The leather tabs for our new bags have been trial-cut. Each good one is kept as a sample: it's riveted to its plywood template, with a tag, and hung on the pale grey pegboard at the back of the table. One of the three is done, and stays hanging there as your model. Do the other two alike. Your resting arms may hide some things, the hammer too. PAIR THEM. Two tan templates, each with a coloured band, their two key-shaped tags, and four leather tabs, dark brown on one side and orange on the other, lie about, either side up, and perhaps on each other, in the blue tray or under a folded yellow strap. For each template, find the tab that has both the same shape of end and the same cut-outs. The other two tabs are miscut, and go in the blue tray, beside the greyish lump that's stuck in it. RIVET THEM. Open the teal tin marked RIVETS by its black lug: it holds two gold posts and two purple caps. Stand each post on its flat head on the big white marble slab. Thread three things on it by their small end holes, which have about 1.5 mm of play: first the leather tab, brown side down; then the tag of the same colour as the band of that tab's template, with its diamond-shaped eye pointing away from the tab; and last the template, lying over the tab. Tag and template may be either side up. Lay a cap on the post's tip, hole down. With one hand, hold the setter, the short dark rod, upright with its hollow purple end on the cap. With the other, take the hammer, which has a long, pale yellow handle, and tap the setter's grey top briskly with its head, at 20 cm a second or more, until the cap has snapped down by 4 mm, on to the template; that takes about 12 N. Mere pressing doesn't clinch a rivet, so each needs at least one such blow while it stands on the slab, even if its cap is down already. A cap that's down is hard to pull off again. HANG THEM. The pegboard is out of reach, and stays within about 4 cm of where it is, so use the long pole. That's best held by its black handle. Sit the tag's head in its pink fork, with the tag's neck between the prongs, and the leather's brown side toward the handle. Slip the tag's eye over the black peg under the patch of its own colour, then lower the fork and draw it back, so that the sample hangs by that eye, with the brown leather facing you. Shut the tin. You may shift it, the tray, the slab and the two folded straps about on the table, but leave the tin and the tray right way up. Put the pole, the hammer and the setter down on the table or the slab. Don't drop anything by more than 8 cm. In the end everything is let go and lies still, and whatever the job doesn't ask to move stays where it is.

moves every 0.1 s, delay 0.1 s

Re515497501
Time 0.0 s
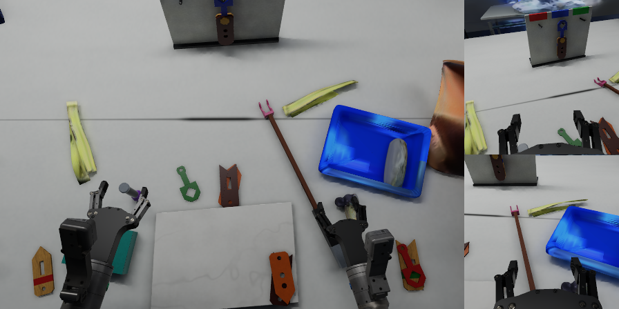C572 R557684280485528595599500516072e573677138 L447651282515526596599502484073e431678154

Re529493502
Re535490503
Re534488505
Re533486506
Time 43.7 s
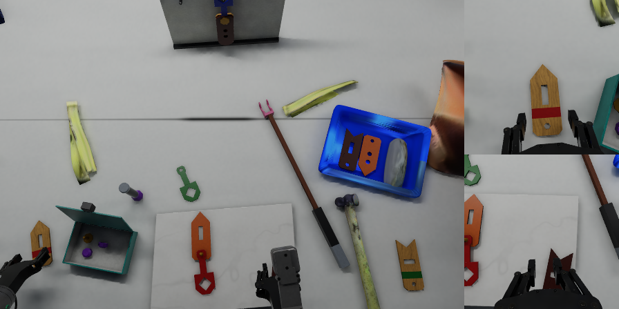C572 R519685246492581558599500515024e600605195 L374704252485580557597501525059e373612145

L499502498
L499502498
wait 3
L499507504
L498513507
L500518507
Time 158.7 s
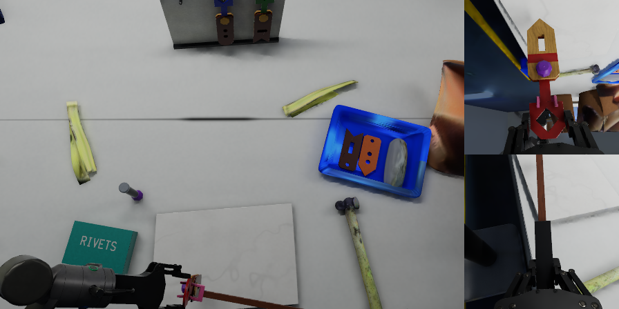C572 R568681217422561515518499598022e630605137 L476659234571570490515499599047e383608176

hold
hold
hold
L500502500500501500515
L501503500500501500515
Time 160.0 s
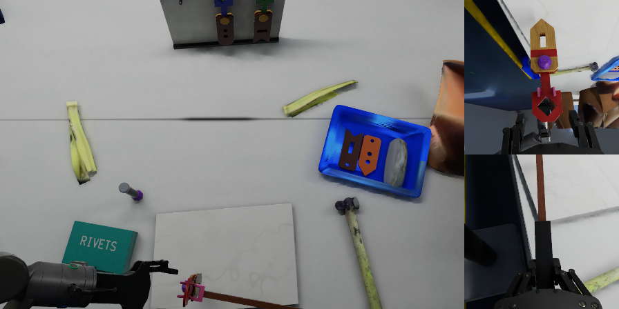C572 R568681218423562515519499598022e630605137 L469653235571570489516499599061e382605174

R491497512500505500490 L496495501
R486495517500507500490 L498498501
R479493523501509501490
R474493528501511501490
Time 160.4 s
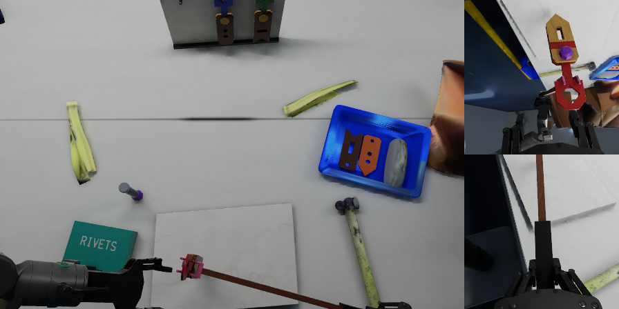C572 R563681224425562523529500596022e630607139 L469652235571570490516499599061e382603173

R469492532501512501490 Le501492500
R465491535501513501490 Le501491500
R462491535501513501490
R460492534501512500490
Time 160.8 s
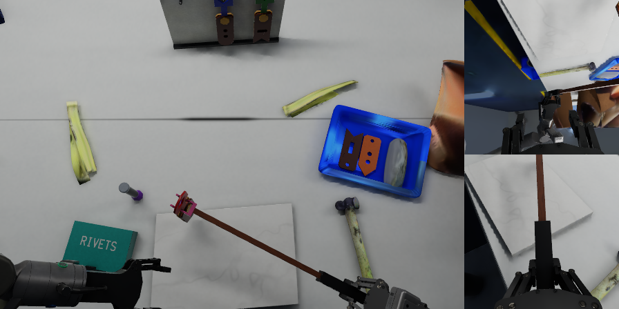C572 R551679238432562538549500587022e629613145 L468652235571570490516499599061e382602173

R459492534501511501490
R459492534502511501490
R460493534502511501490
R459493533501510501490
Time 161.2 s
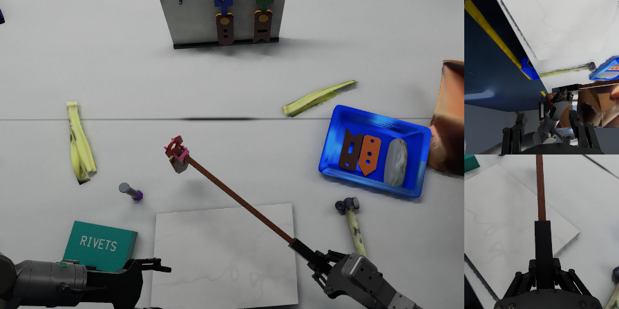C572 R536679252440563550564500577022e624625156 L468652235571570489516499599061e382601173

R460494536501510501490 Le501492500
R462494538502510501490 Le501491500
R463495538502511501490
R464495539501511501490
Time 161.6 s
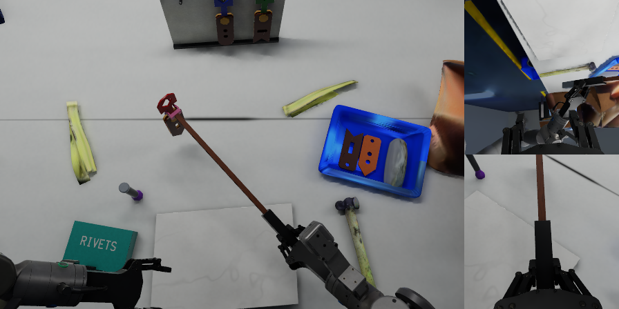C572 R522679267450562560576499565022e612637171 L468652235571570489516499599061e382599173

R466496540501511501490
R468496542501512501490
R470497542501512500490
R471497543501512500490
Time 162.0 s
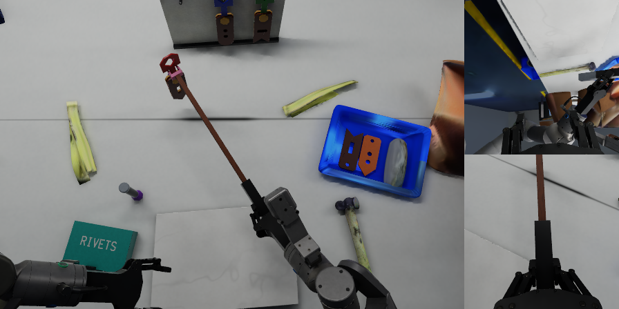C572 R509680283461562568586499551022e595645184 L468652235571570489516499599061e383599173

R475497542501511501490 Le502492500
R478497539501510501490 Le502492500
R484496533501509500490
R486496527501507500490
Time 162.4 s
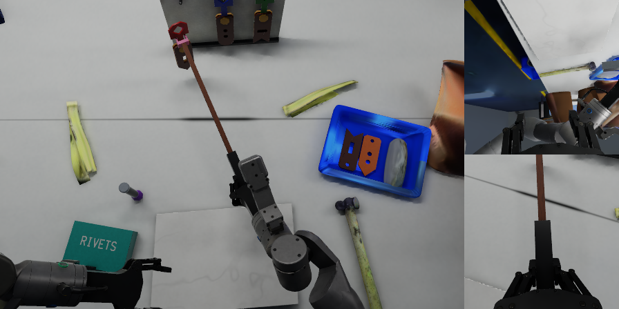C572 R501681298471562573593500537022e578647193 L468652235571570489516499599061e383597173

R492495519501504500490
R495495512501503500490
R498495507
R498495503
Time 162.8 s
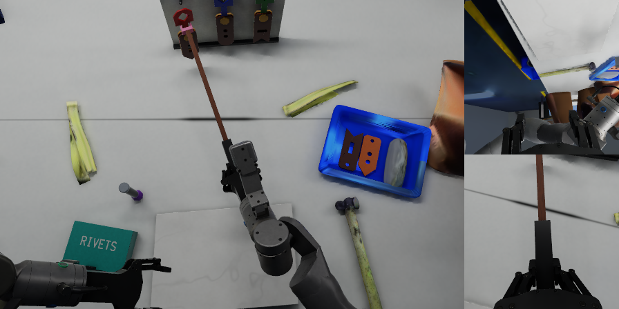C572 R498681302474563574594500533022e571645196 L468652235571570489516499599061e383597173

R500495503
R500495503
R500495503
R500494502
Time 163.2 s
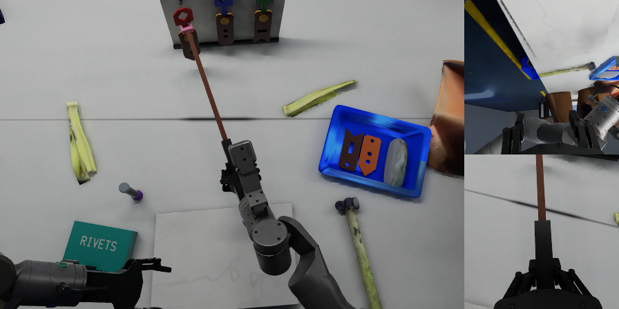C572 R498681303475562574594500533022e571645196 L468652235571570489516499599061e383597173

R500496502
R500498501
hold
hold
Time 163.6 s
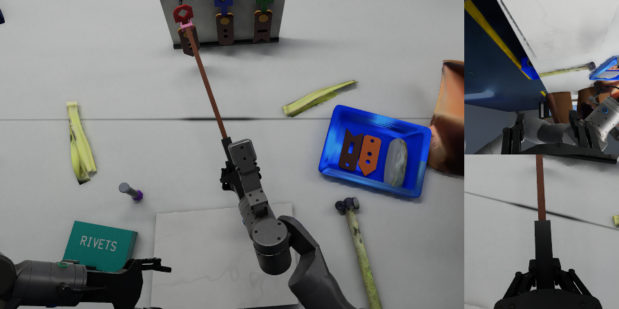C572 R498680303475562574594499533022e571645196 L468652235571570489516499599061e383597173

hold
hold
hold
hold
hold
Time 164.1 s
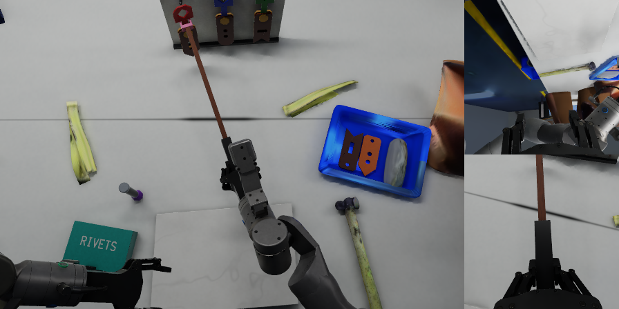C572 R498680303475562574594499533022e571645196 L468652235571570489516499599061e383597173

hold
hold
hold
hold
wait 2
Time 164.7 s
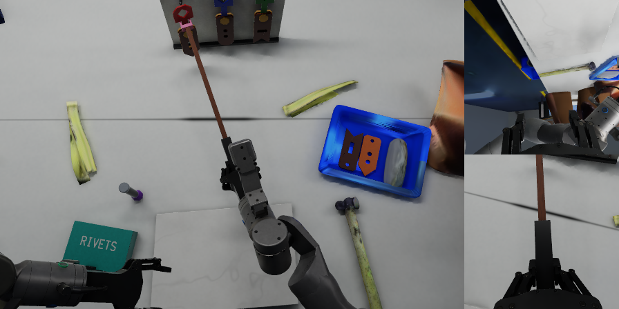C572 R498680303475562574594499533022e570645196 L468652235571570489516499599061e383597173

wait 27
R499499503
R498498506
R498498513
R498499517
R500500519
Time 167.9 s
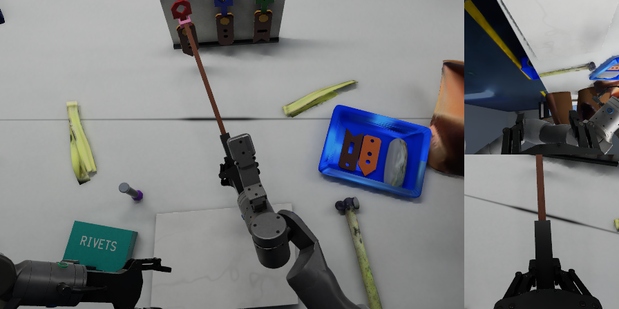C572 R497680308474562574594500533022e568643198 L468652235571570489516499599061e383597173

R500500520
R500503518
R500506515
R500512508
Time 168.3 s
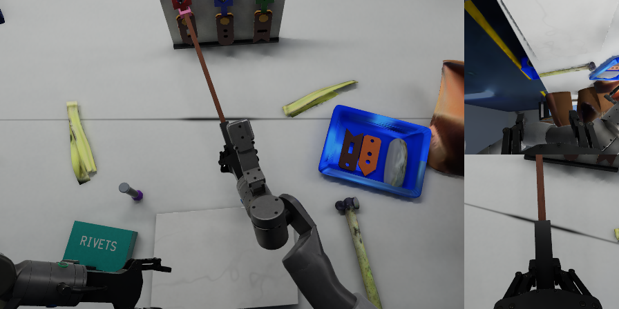C572 R497681315474562574594500533022e563639200 L468652235571570489516499599061e383597173

R501516503
R501518498
R502519494
R505515486
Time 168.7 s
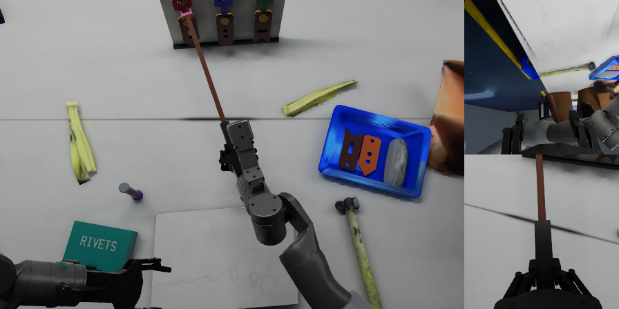C572 R497686315474561575594500533022e563640200 L468652235571570489516499599061e383597173

R508510479
R508508478e524509492
R506508479e521507492
R505506486
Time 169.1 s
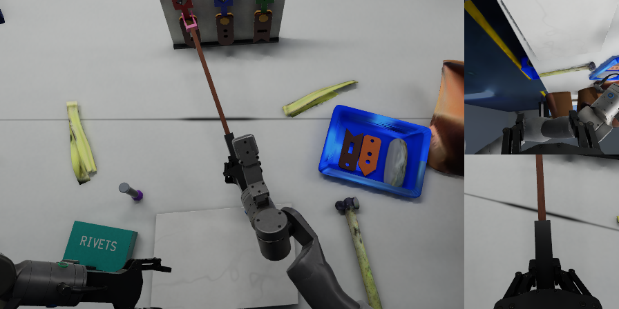C572 R500688307475561575595499532022e569644197 L468652235571570489516499599061e383597173

R502505490
R501504495
R501504497
R501503498
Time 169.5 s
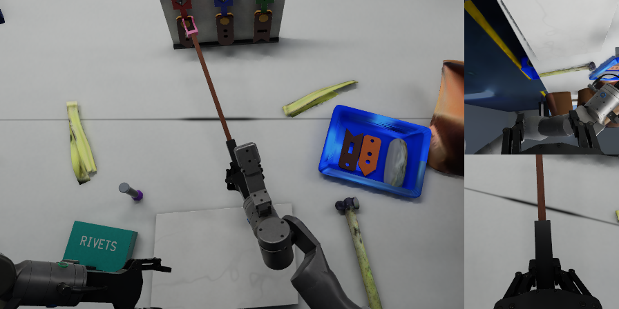C572 R501689305474561575594499533022e572645196 L468652235571570489516499599061e383597173

R501503499
R501503499
R501503499
R501503499
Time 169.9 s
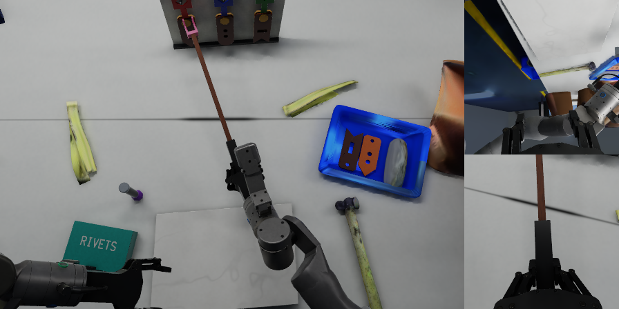C572 R501689305474561575594499533022e572645196 L468652235571570489516499599061e383597173

R501502499
hold
hold
hold
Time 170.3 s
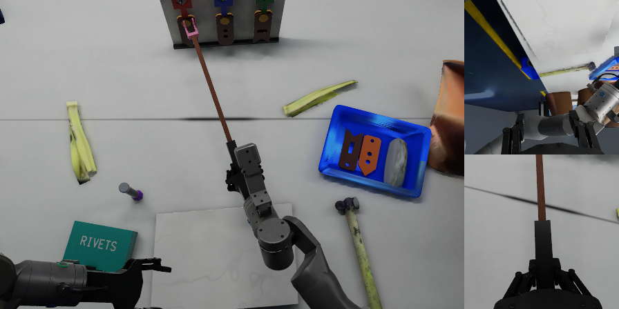C572 R501690305475562574594499533022e574645195 L468652235571570489516499599061e383597173

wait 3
R507502495
R514503490499499500490
R532508480497499499490
R543509471496499499490
R552512467496499498490
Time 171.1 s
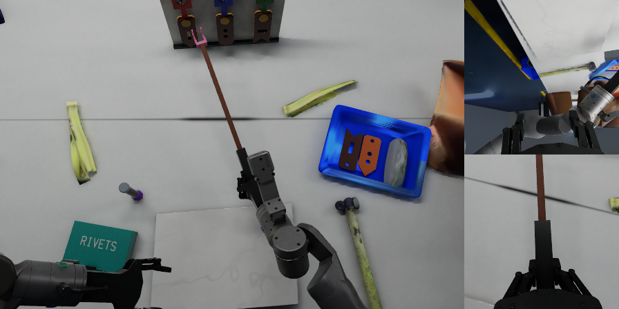C572 R512692297474565572594500534022e584646190 L468652235571570489516499599061e383597173

R552513465496498498490
R552513465496498498490
R552512464496499498490
R552512464496499498490
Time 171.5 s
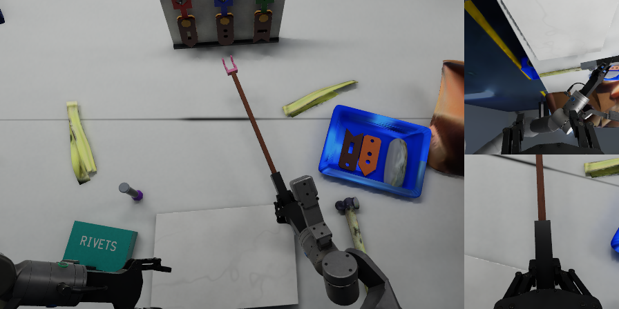C572 R534697283475569567593499536022e603644177 L468652235571570489516499599061e383597173

R552513464496498498490
R550515467496499499490
R548516469496499499490
R530521480
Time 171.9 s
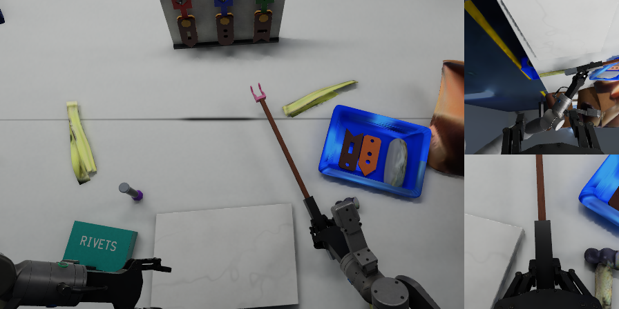C572 R554703269474574563592500538022e615638165 L468652235571570489516499599061e383597173

R514526491
R501524496
R500519498
R499512500
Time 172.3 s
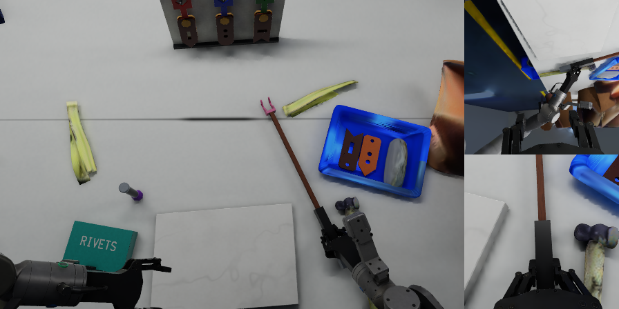C572 R558711267475574562592500538022e617637162 L468652235571570489516499599061e383597173

R500508499
R500504499
R500504499
R500504498
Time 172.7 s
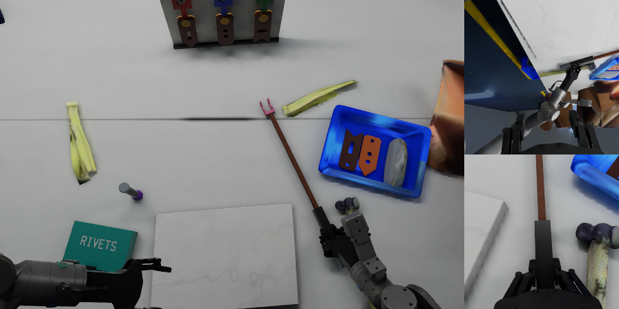C572 R557712267474574563592500538022e617638162 L468652235571570489516499599061e383597173

R500504498
R500504498
R500503498
R500503498
R500503498
R500503498
R500503498499500499514
R500503498499500499514
R500502499499500500512
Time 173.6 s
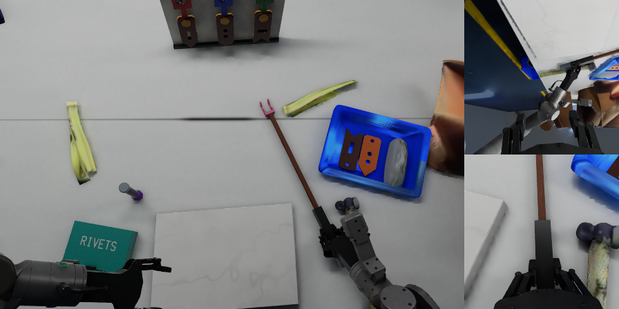C572 R557713267474574562592500538032e617638162 L468652235571570489516499599061e383597173

R502501500
R502501500
R502502499
R502502499
R502501500
R502502499
R502497499
R502492500
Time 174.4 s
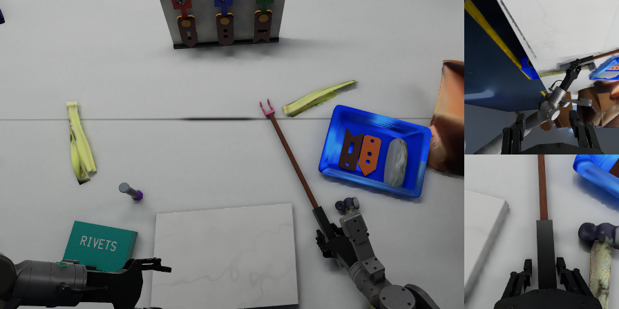C572 R557712267474574562592500538034e617638162 L468652235571570489516499599061e383597173

R502483500
R500475503
R499477504
R499484503
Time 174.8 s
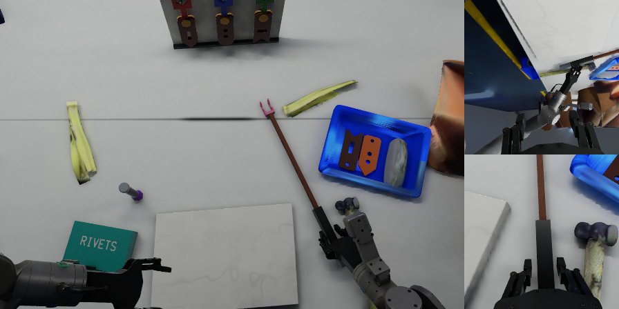C572 R558707266475575561592500538035e618636162 L468652235571570489516499599061e383597173

R500491503
R500493503
R500495503
R499495502
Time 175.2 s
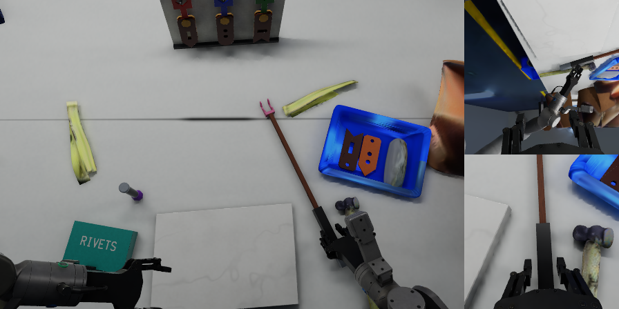C572 R558706266475575561592500538035e619636161 L468652235571570489516499599061e383597173

R499495502
R499495502
R500497502
R500498501
hold
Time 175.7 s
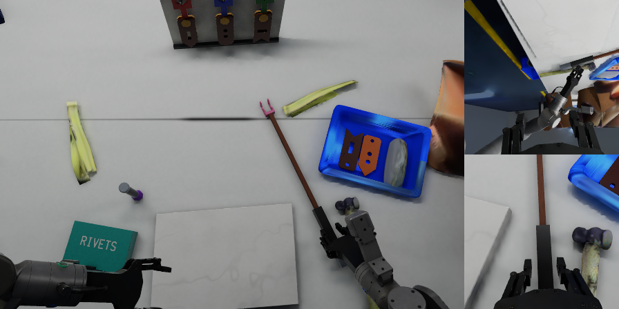C572 R557705267475575562592500538035e619635161 L468652235571570489516499599061e383597173

hold
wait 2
R502486497501500500523
R503472493501500500523
R504463492501500499514
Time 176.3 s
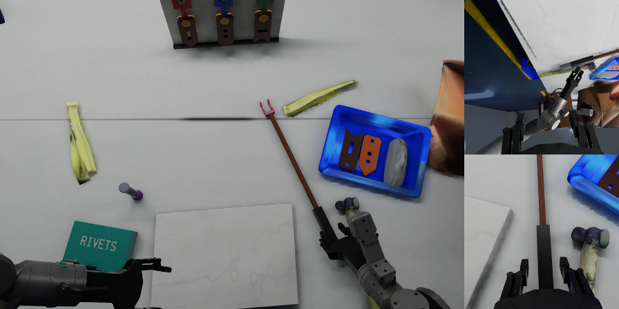C572 R558699265475574562593500538055e620633160 L468652235571570489516499599061e383597173

R504461491
R503471494
R502482497
R500492498
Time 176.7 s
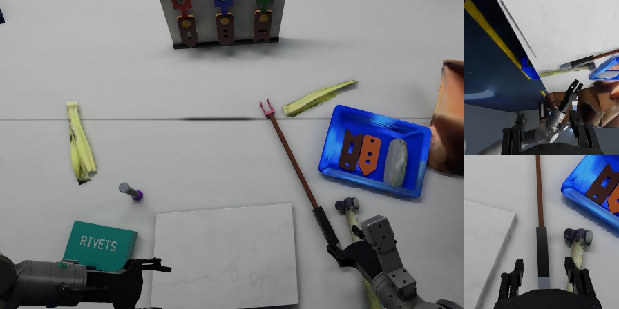C572 R559688262475574562592499538057e623628157 L468652235571570489516499599061e383597173

R500497500
hold
hold
hold
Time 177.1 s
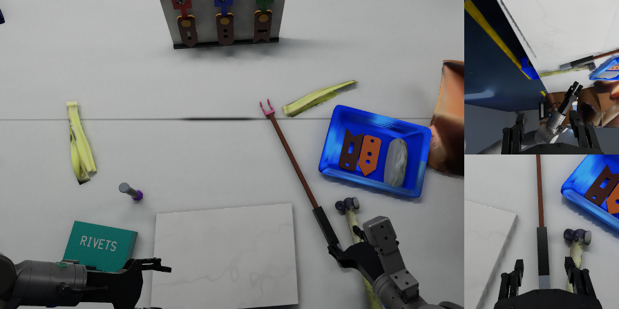C572 R559687262475574562592499538057e623627157 L468652235571570489516499599061e383597173

hold
hold
hold
hold
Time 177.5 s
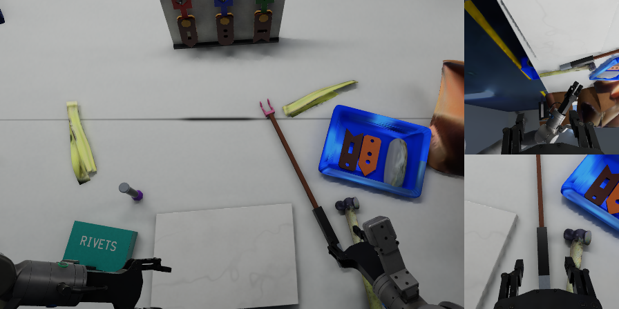C572 R559687262475574562592499538057e623627157 L468652235571570489516499599061e383597173

hold
hold
hold
hold
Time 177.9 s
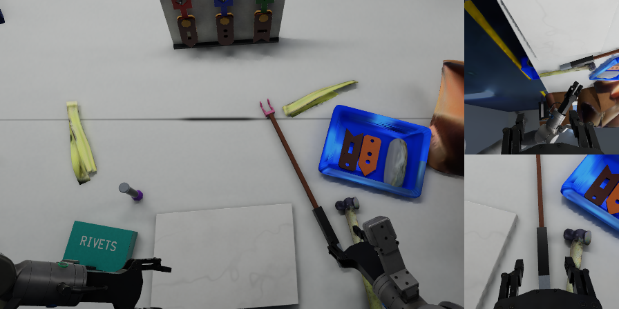C572 R559687262475574562592499538057e623627157 L468652235571570489516499599061e383597173

hold
hold
